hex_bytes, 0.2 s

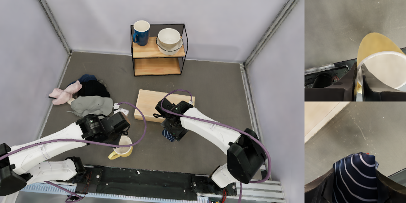R 113 825 287, 18 96 21, 69 3 -72, 57. L -144 782 224, 12 95 29, 95 -3 -32, 7. Camera 921, 2 88 48, 100 -2 0

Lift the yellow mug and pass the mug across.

95C7367E286C80F69CCF199A7E784E5F282369AFFF
